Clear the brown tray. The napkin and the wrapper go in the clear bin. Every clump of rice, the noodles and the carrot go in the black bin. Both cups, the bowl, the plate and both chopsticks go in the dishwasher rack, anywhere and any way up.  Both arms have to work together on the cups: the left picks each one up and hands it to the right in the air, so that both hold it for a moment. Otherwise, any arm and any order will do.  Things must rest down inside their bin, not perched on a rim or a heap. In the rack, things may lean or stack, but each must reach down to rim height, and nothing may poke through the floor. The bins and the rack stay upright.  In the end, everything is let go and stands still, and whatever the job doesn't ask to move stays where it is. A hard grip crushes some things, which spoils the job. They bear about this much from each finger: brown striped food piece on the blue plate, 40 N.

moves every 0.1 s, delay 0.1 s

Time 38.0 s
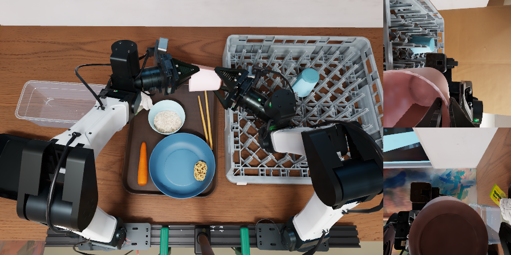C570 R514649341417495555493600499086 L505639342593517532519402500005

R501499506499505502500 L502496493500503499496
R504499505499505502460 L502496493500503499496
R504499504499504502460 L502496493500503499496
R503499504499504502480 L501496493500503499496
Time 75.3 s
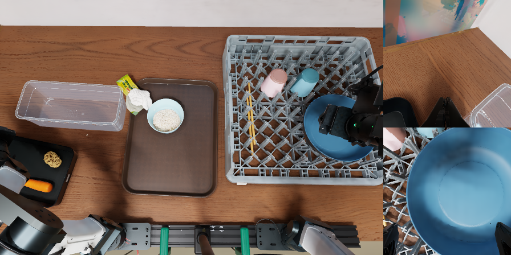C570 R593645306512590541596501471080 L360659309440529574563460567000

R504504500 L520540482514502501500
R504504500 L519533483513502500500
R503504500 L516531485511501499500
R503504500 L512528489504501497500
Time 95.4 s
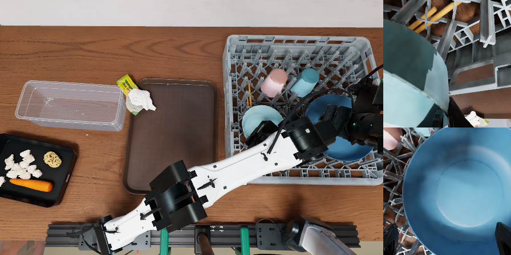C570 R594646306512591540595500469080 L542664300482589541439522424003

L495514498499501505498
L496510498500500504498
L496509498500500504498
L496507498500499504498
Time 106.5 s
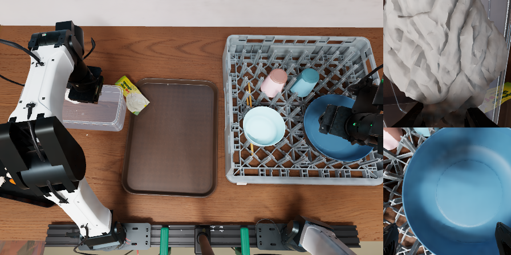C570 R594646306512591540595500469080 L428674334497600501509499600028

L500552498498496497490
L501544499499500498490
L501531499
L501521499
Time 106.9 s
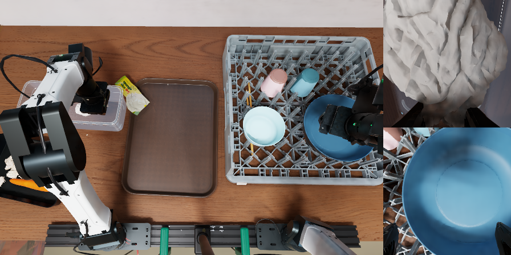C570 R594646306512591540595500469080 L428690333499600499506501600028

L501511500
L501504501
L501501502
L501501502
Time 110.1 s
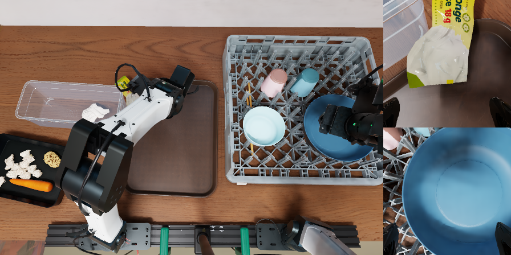C570 R594646306512591540595500469080 L464682335452580536564504577076

L497498500500502503500
L498496501
L498496501
L498496501
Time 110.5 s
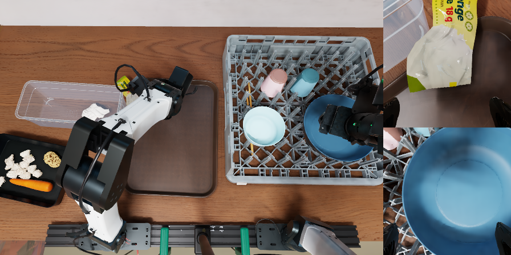C570 R594646306512591540595500469080 L463682335452580536565505576076

L498496501
L498496501
L498496501
L498496501
L498496501
L499496501
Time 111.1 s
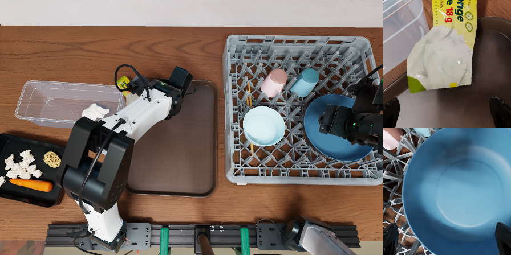C570 R594646306512591540595500469080 L463682335451579536565506576076

L499497501
L500497501
L500497501
L501498500
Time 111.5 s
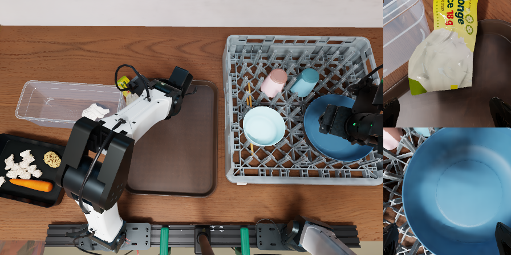C570 R594646306512591540595500469080 L463682335450579536565506576076

L501498501
L501498500
L501498500
L501498500
L501498500
L501498500
L501498501
L501498501
L501498500
L493506504500499502500
L486515507500498505500
L480526508498498506500
L476537506494498507500
L482534504493500503500
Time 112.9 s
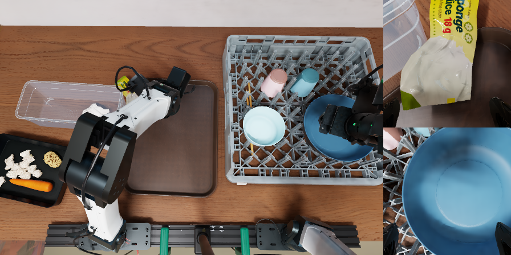C570 R594646306512591540595500469080 L459687338447577536563507577076

L489528503494501500500
L495517501496501498500
L499512499497501498500
L500510497497501498493
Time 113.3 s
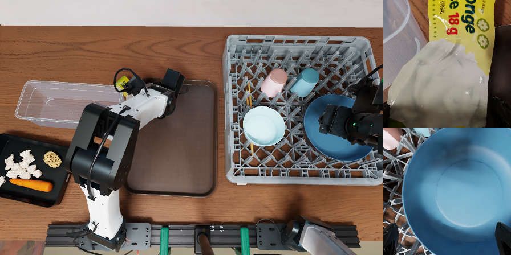C570 R594646306512591540595500469080 L456692340446577535563510577076

L500509497497500498493
L500508498497500498489
L500507498497500498492
L500507499497500499460
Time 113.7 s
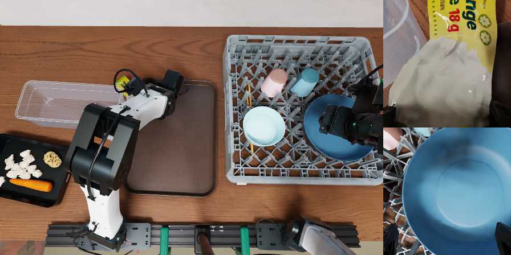C570 R594646306512591540595500469080 L456693339446577535564510577063

L500507499497500499460
L500507499497500499460
L500507499497500499460
L500507499497500499460
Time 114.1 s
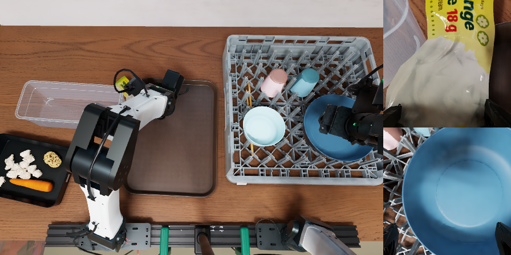C570 R594646306512591540595500469080 L456693339446577535564510576059

L507483503502500497490
L515458508507500495490
L516432505509499496490
L516408505512499497490
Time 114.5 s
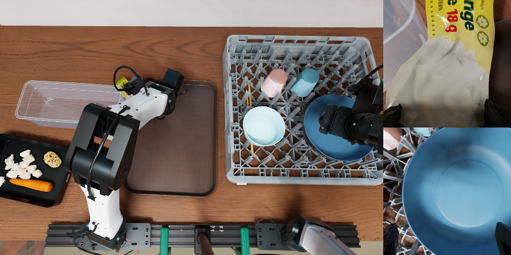C570 R594646306512591540595500469080 L456689337445578529563516576059

L519393505515499496490
L519392502515499496490
L499413488510494491490
L479432476507488485490
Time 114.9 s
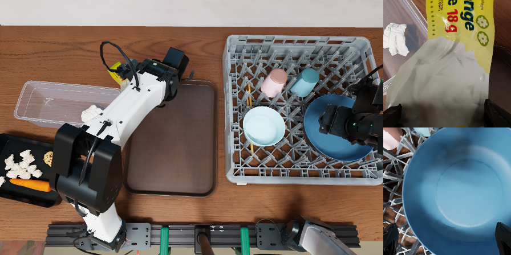C570 R594646306512591540595500469080 L459660335446578532563512577059

L456463463501484480490
L441484459498480477490
L433498470496480475490
L433504486496481474490
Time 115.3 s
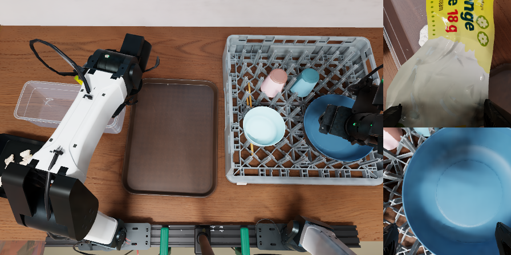C570 R594646306512591540595500469080 L438653323456588517544505590059

L434503505499482473490
L437498518502484473490
L441496534506486474490
L444496542508487476490
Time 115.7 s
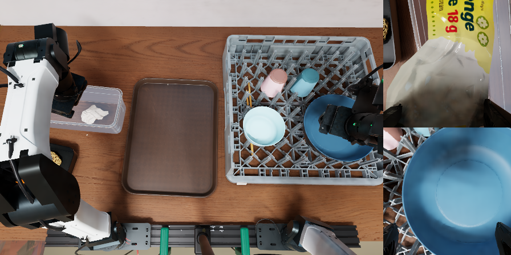C570 R594646306512591540595500469080 L411655324478597504519500598059

L459512542508489481490
L473528538507491485490
L495548521501497488490
L506559510497500491490
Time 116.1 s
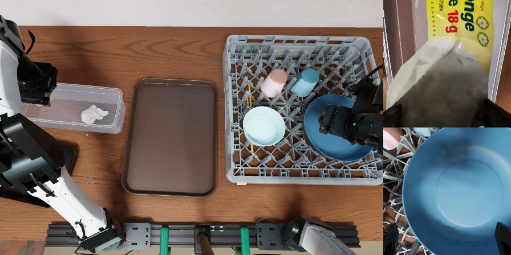C570 R594646306512591540595500469080 L397665335493600505507495600059

L509556500495501493490
L507552497494501494490
L505537499497501496490
L504524500
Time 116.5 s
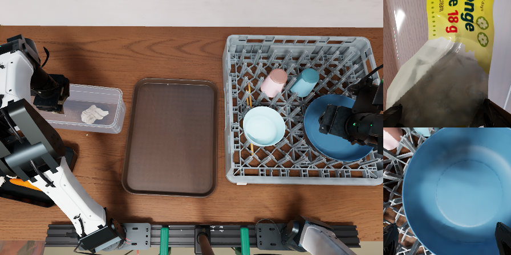C570 R594646306512591540595500469080 L398684335499600499507501600058

L504511501
L504504501
L504502501
L503501501
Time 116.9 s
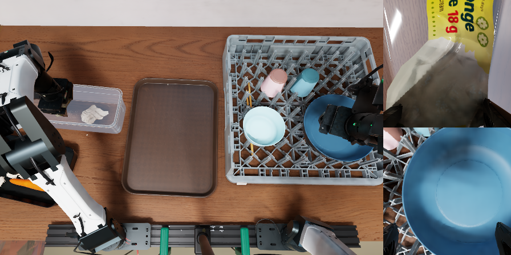C570 R594646306512591540595500469080 L398686335499600498507502600058

L504501501
L503501501
L503501501
L503501501
L503500501
L503500501
L503501500
L503500501
L503500500
L503500500
L503500500
L503500500
L503500500
L503500500
L503500500
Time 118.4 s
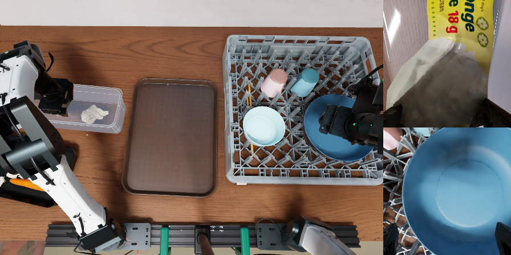C570 R594646306512591540595500469080 L398686335499600499507501600058

L502490500503500500514
L502480500505500502508
L501466502506500502506
L496449506508500504500
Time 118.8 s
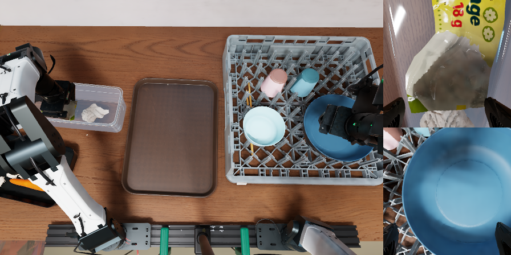C570 R594646306512591540595500469080 L399687333501600498507502600066

L499427506511502506500
L503412507513504508500
L511411491513513511500
L517417476513520514500
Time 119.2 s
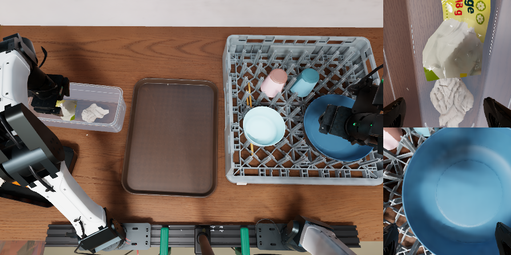C570 R594646306512591540595500469080 L401669332498600504510497599066

L532437456512533515505
L541456444510543517505
L542466447510552520507
L540468455510557523505
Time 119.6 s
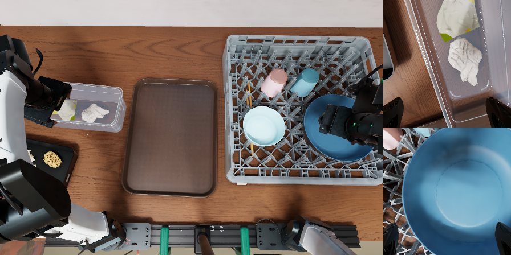C570 R594646306512591540595500469080 L414654315491598519546488588072

L536469471512560524506
L534471481512561523500
L525476490509550520500
L518481495507539517500
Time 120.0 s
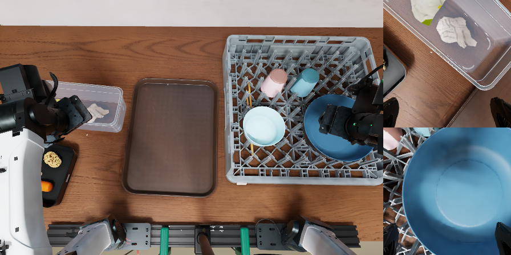C570 R594646306512591540595500469080 L425646306487592538588493546078

L507493500502523510500
L499503502498512505500
L498503502498506503500
L499501502499503502500
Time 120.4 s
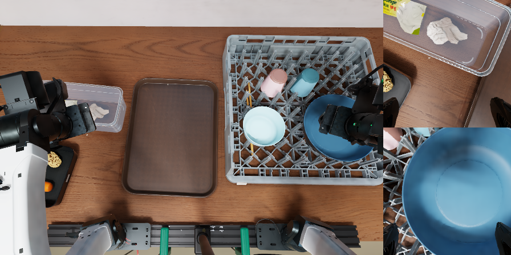C570 R594646306512591540595500469080 L427646306488591539596500529078

L500497502
L499495502
L499496501
L500496501
